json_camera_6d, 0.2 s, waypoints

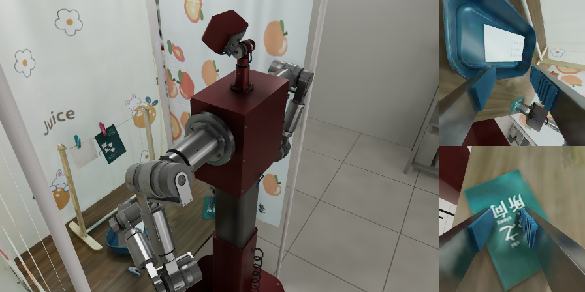R -21 280 1552, -27 96 9, -89 -28 36, 36. L -337 306 1292, -8 21 97, -8 -98 21, 46. Camera 1142, 0 -82 -58
{"right": {"position": [-0.021, 0.280, 1.552], "rotation": [-0.371, -0.016, -0.928, -0.889, -0.282, 0.360], "gripper": 0.036}, "left": {"position": [-0.337, 0.306, 1.292], "rotation": [-0.993, 0.062, -0.096, -0.081, -0.975, 0.206], "gripper": 0.046}}

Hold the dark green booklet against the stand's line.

{"right": {"position": [0.008, 0.282, 1.551], "rotation": [-0.350, 0.033, -0.936, -0.909, -0.255, 0.331], "gripper": 0.036}, "left": {"position": [-0.337, 0.305, 1.292], "rotation": [-0.993, 0.063, -0.096, -0.081, -0.975, 0.205], "gripper": 0.046}}
